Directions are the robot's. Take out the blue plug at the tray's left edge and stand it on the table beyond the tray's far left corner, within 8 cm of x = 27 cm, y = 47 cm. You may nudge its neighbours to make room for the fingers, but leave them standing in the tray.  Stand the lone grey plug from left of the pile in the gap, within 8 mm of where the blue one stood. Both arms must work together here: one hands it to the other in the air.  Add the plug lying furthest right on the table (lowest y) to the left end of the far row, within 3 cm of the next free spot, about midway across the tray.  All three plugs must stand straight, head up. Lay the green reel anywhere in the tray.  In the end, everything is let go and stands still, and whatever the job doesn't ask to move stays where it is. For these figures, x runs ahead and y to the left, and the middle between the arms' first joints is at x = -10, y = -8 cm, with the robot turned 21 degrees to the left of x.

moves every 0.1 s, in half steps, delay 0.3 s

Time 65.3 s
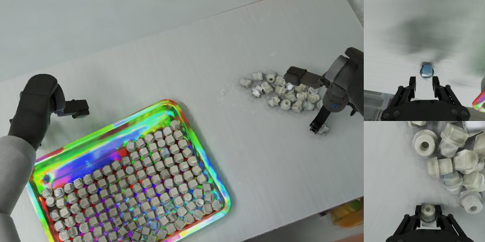C570 R591789354502600492565505576022e603679295 L397784345459591497539515409029e423678281

L502516500
L502512500
L502510500
L502510502
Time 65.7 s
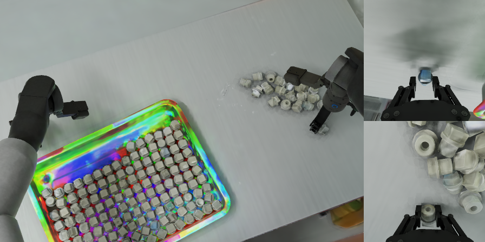C570 R591789354502600492565505576022e603679295 L397787345461592497540514409028e424681280

L502510502
L502508502
L502506500
L502504500
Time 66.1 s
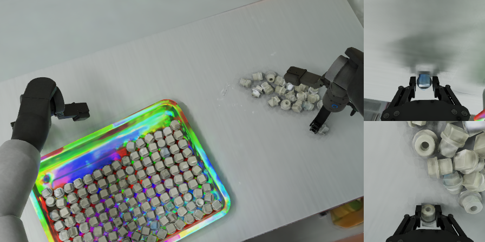C570 R591789354502600492565505576022e603679295 L397789345461592496540513409028e425683280

L500500500
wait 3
L500500500500500500472
L500500500500500500472
L500500500500500500480
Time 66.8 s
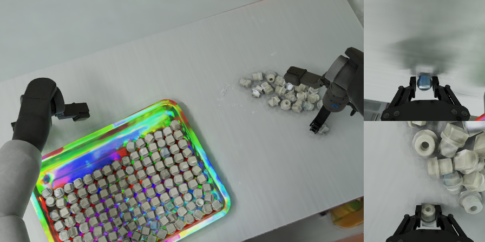C570 R591789354502600492565505576022e603679295 L397790345461592497540514409028e426684280

L500500500500500500480
L500500502500500500480
hold
hold
hold
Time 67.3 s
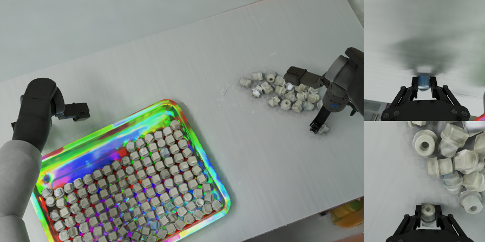C570 R591789354502600492565505576022e603679295 L397790345461592497540514409021e426684280

hold
L500500498500500500514
L500500500500500500508
L500500500500500500505
hold
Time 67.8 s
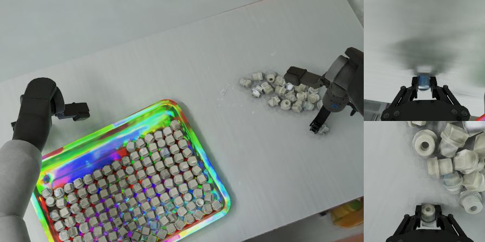C570 R591789354502600492565505576022e603679295 L397790345461592497540514409022e426684280

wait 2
L502500500
L504500502
L506500503
L506500503
L502500500500500500472
L502500500500500500472
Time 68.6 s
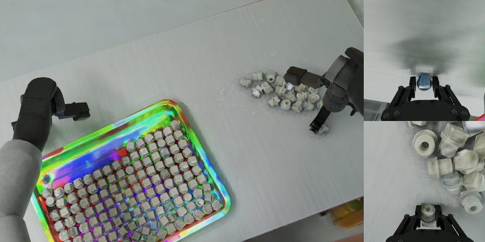C570 R591789354502600492565505576022e603679295 L397790345461592497540514409028e426684280

L500498502500500500484
L500498502500500500484
L500498502500500500484
hold
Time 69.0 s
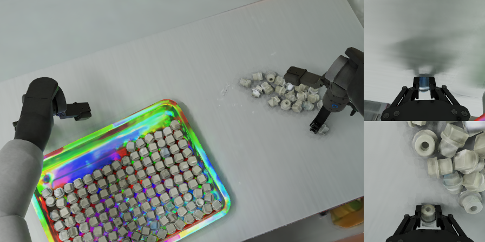C570 R591789354502600492565505576022e603679295 L398790346461592497539513409017e427684281

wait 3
L500490500
L500480500
L496478502511494491490
L496482504520488480490
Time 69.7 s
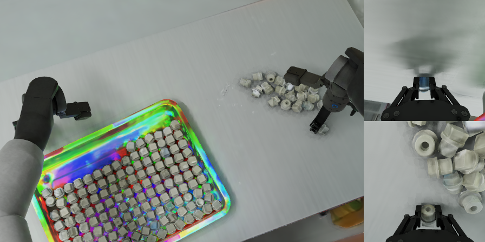C570 R591789354502600492565505576022e603679295 L398790346461592496539513409017e426684280

L496482502525486474490
L502482504525486474490
L502484504525486472490
L500484504527488472490
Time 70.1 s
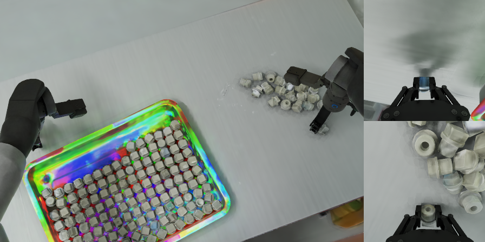C570 R591789354502600492565505576022e603679295 L398787346470595503545517412017e417679276

L496486502525486474490
L498490498523486474490
L498488500525486474490
L494490497525486472490
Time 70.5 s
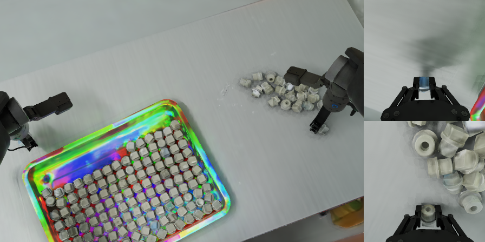C570 R591789354502600492565505576022e603679295 L398784347487597519557522421017e403676266

L492490497525486472490
L490490497525486474490
L490492497525486474490
L488494497523486474490
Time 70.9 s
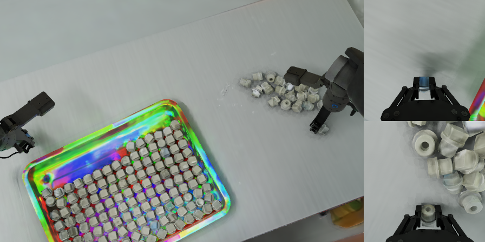C570 R591789354502600492565505576022e603679295 L399782347502594533567523430017e396677256

L486496497522486476490
L484494496524486476490e490524457
L482498494523486474490e492526461
L482500494523484474490
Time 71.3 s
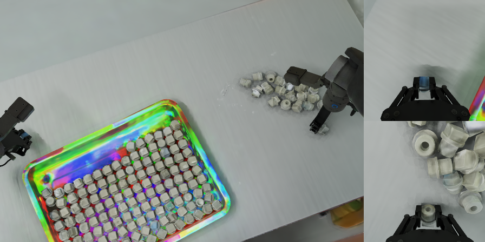C570 R591789354502600492565505576022e603679295 L398779348518583552579520442017e391679245

L482502494522486476490
L482504494523486474490
L482508494523486474490
L488512495522486476490
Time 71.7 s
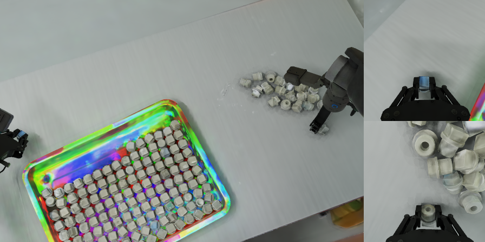C570 R591789354502600492565505576022e603679295 L396777348527568568587513453017e390684239

L492518495516490481490
L494522495509494487490
L496518500509494489490
L496512500507494493490
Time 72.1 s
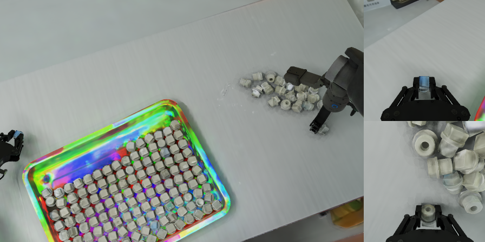C570 R591789354502600492565505576022e603679295 L394778348531550581593504463017e391690237

L498506498
hold
hold
hold
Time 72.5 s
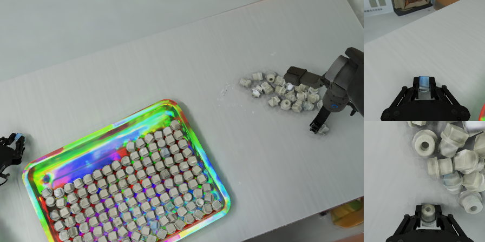C570 R591789354502600492565505576022e603679295 L393781348531544585594500466017e394696238

hold
L498504500
L496510500
L498512500
L502510500
L502508500
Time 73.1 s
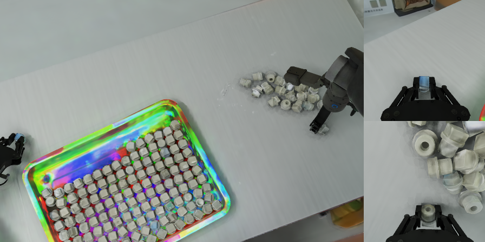C570 R591789354502600492565505576022e603679295 L393781348530543585594500466017e394696238

L502508500
L502508500
L502508500
L502506500
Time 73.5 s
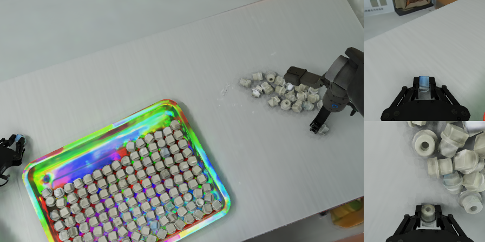C570 R591789354502600492565505576022e603679295 L393783348530543585594500467017e395698239

L502504500
L502504500500500500526
L502504500500502500526
L502502500500502500521
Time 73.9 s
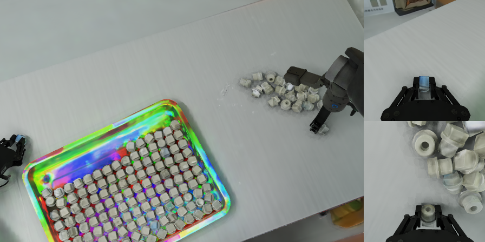C570 R591789354502600492565505576022e603679295 L392784348530543585594500467017e396699239

L502500500500500500505
hold
hold
hold
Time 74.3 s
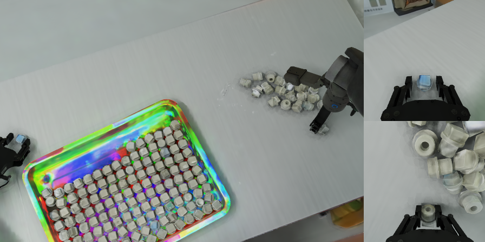C570 R591789354502600492565505576022e603679295 L393784348531543585594500466041e397699240

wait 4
L498494498
L498486496
L496482496
L498480496
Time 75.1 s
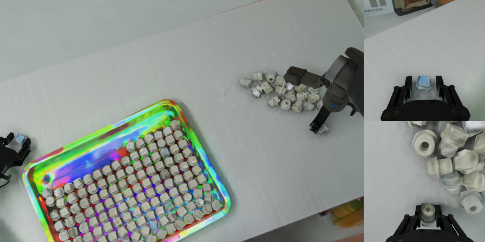C570 R591789354502600492565505576022e603679295 L393784348531543585594500466041e396699239

L498480496
L500480496
R498476502 L502462500
R498452502 L506446503
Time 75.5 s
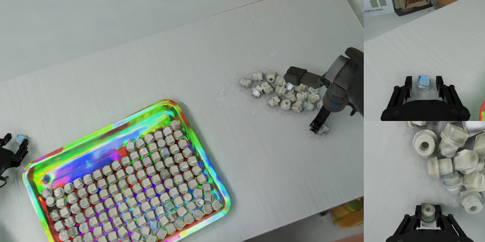C570 R591789354502600492565505576022e603679295 L392781346531543585594500466041e394696237

R494440503502504504490 L513436507
R488444503501508510490 L523438508
R480452502500518520490 L535444509502506498500
R476456504502526526490 L541448510502512496500
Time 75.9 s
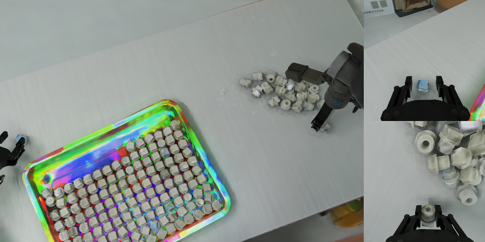C570 R591783354502600491566505575022e605676294 L393774346530544585594500466041e390690233

R476460504502528526490 L547456511500514496500
R469460505502528526490 L551462511500514496500
R463466505501528528490 L557470511500514496500
R464472503501528528490 L557476511500514496500
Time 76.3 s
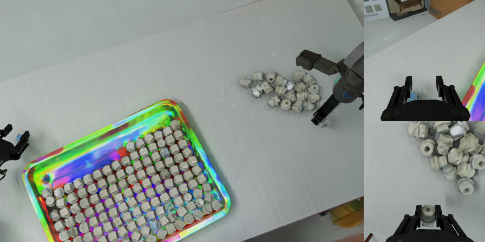C570 R587773355486599493574515565022e611672291 L400764347535543583592498462041e387684230

R462478502501528528490 L561480514500516496500
R458480502501528528490e522502478 L563482514501516494500e507514509
R456482502499528528490e520502480 L563482514503514494496e507516509
R460486502502526526490 L563488510500512496500
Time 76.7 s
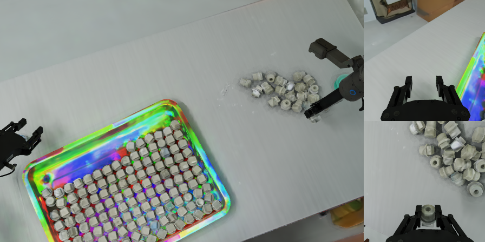C570 R580767356466594499582530549022e617673286 L410760348544543579588496453041e387683231

R457488504502526526490 L566492508498514496500
R456490502500526526490 L565484512501516494500
R453490504501526528490 L563486512500516496500
R454492502501528528490 L561486514500514496500
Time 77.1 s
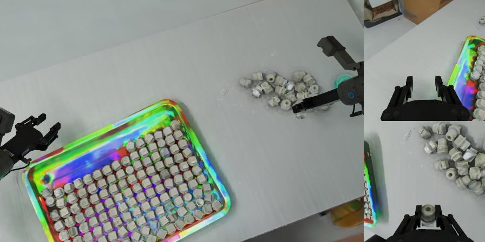C570 R572763357450586508583545534022e621674281 L421757350552542575584494446039e388685233

R456492500500528526490 L561486512500514496500
R454490500500526526490 L561486512500514496500
R454490500501526528490 L561486512500514496495
R454492500501526528490 L563488512500514496495
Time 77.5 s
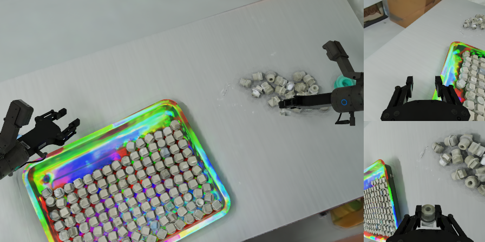C570 R561760358435573522576563516022e625677275 L435755352562540568576491436038e390687237

R456494498500528526490 L563488510500516496495
R454492500499528528490 L561486510500516496500
R454492498499526528490 L559486512500514496500e520520524
R454492500499526528490 L561488512500514496500e522520524
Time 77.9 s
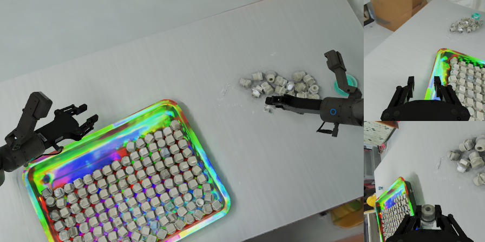C570 R552758360428559537564577502022e627680271 L447753354569538561569488429034e392689242

R452490499499526528490 L563488512500514496500
R448490497499526528490 L561488510500514496500
R448490499501526528490e489546485 L561484512500514496500
R450490499501526528490e486558483 L561488510500514496500
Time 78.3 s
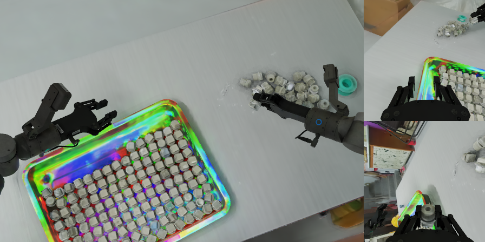C570 R543755361427544553546588491022e627684268 L459751355576537553561487422032e396692248

R452490499499528530490 L561486512500514496500
R452490499499526528490 L561488510500514496500
R450490499499526528490 L561486512500514496500
R454488502501528530490 L561488510498514498500
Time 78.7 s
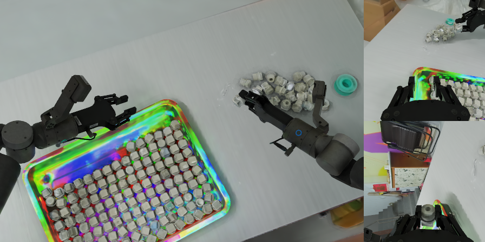C570 R534753363432529568525596485022e625693266 L471749357582535546553485416032e401694254

R454488502501528530490 L559488512500514498500
R456490502499528530490 L561486512500516496500e543514534
R460490502499526528490e437574466 L555488509500514496500e541514530
R468494503500522522490 L547486511501510494500
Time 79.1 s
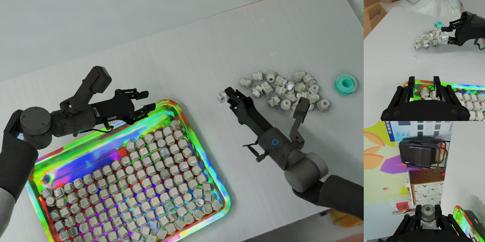C570 R525750364443515580503599483022e617707262 L483747359587533537544483412032e407695261

R478498504500518518490 L537492508500508498500
R488498503499510510490e462534472 L524492506
R488502501497506506490e465532469 L520494504
R490500501499506506490 L520496504
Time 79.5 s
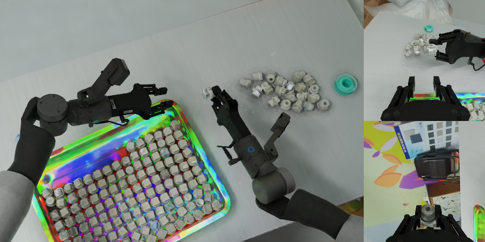C570 R517748364455505589482597485022e606719257 L493745360591531529535482408032e414697267

R486498503499506506490 L522494504500502498500
R490498503500506504490 L518494502
R490498501e465524471 L516494504500502500500
R490498501502504502490e459526464 L516494504
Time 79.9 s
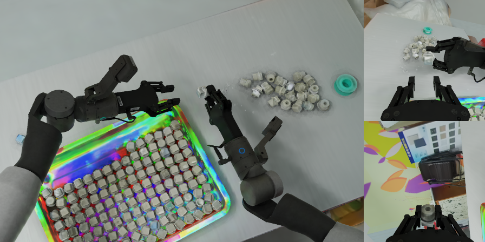C570 R514747365459504591477596486022e599725252 L497744361591531528534482408032e417697269

R496504502497506506490 L516494504502502500500
R494502501 L514496503
Re481510484 L510494503
Re483508484 L504496502
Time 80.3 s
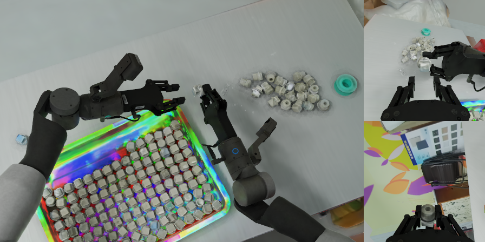C570 R511746365461502592474596487022e593729249 L500744361591530527533481407032e418697270

R504504500
hold
hold
hold
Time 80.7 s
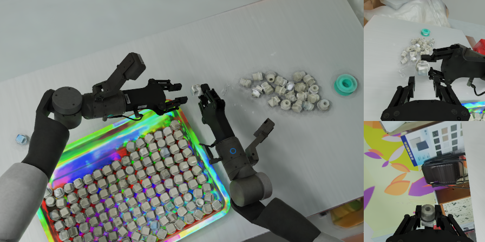C570 R511746365462502593473595487022e591730247 L501744361592530526533482407032e419697270

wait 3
L512504505
L521508508
L524508506
L512504505
L508504505500500502500
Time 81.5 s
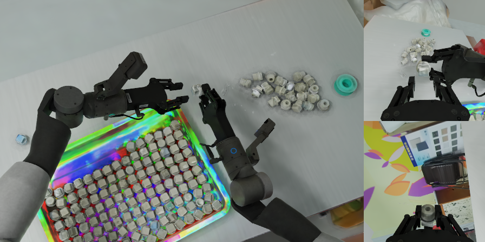C570 R511746365462503593473595486022e591730247 L502744362592530526533482407032e420697271

L510504505
L514504503
L514506503498498502500
L514506503
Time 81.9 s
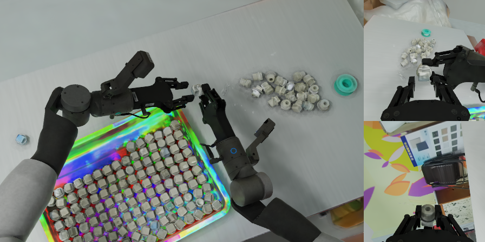C570 R511746365462503593473595486022e591730247 L505745363591531526533483407032e423697272

L512502501
L506502501500500500468
L500502500500500500468
L498500500500500500481
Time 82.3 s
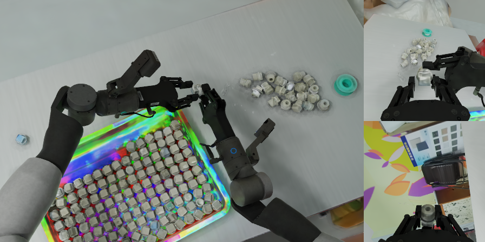C570 R511746365462503593473595486022e591730247 L508746364591532527534482408032e424698273

L498500500500500500482
L500500500500500500482
L500500500500500500482
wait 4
R500500500500502500518
R500500500500502500518
R498498500502500500515
hold
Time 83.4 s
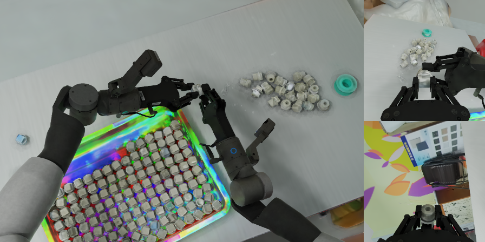C570 R511747365462503593473595486023e590730247 L508746364591532527534482408019e425698273

hold
hold
hold
R519502488 L486498495
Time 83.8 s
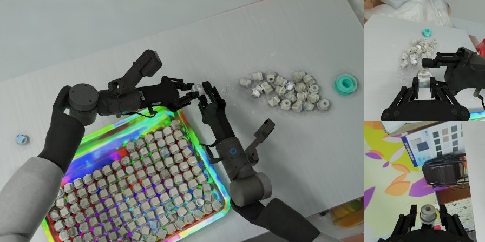C570 R511746365463502593473595487038e590730246 L508746364591532527534482408019e425698273

R540504478 L475498490
R556510485495498491500 L467500487497500508490
R558508498492494483500e542484476 L471504485495500514490
R559502510490492477500e542482484 L471504487496500518490
R561506512490492475500 L471504485494500520490
R561502516492492475500 L471506485494500520490
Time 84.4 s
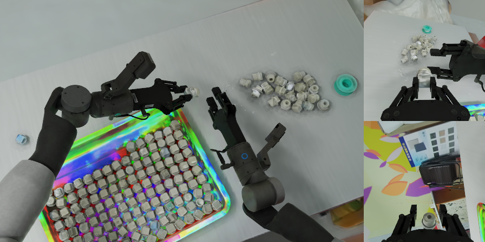C570 R517748362462505592476596485038e596728243 L504746362590534527534482408019e421697272

R559502518490490475500 L471506485496502520490
R556500519490490475500 L471508485494500520490
R556500519493492473500e529476507 L471508487494500520490
R555502517492492475500e524480506 L473508485496500520490
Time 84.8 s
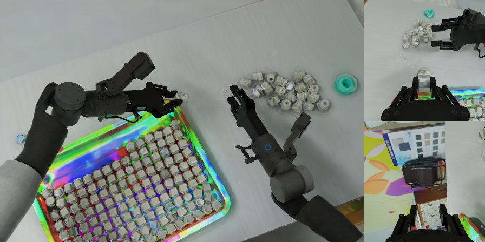C570 R530751364458521588497597475038e607723243 L497748359584548525537483408019e415692270

R559504518490492477500 L473510485496500520490
R560504520490492475506 L473510483494500520490
R560504520491492473506 L471510485494500520490
R558504520491490473507 L471508485494500520490
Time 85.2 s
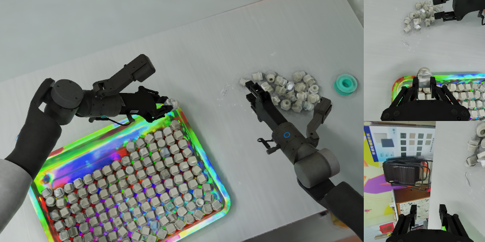C570 R541753367457536583517593469038e614717246 L492750356576561523539485409019e411688269

R558504520490490475505e514480517 L471510485494500522490
R558506520490492475507e509484515 L473510485494500522490
R560506520490492475505 L473510485496500520490
R562502520491492473506 L471510487496500520490
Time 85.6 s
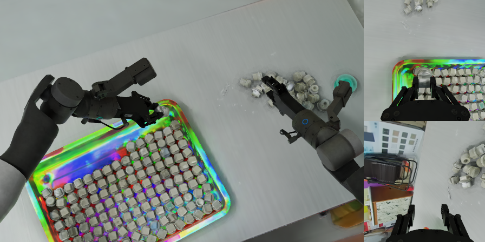C570 R553755370459550576537586464046e620710250 L486753353566572519541486410019e409684269

R560504520491492473500 L471510485494500520490
R557506517490492475507 L473510485494502520490
R560508520490492475505 L473510485494502520490
R561508518491490473507 L473510483494500520490e502496502
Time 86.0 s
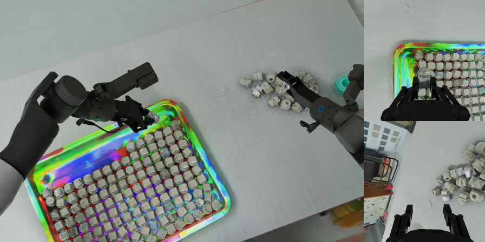C570 R565757373465563569555574460053e622706254 L480755350555582516543489410019e408681269

R561506518491492473505 L475510484494500520490e502496502
R558506520490492475507 L480510482492500517490
R558506520490492475505 L477510484494502520490
R559506518490492475500 L477510484494502520490
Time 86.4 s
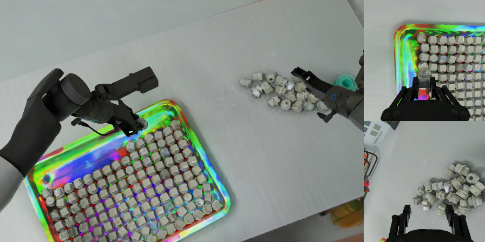C570 R576759376473574562570559460061e622702260 L473758347542590513545492411019e408678270

R555506517490490475500 L477514484494500520490
R557508517490490475500 L477516484494500520490
R557508517490492475500 L477516486494502520490
R557508517488492475500 L479518486494502520490
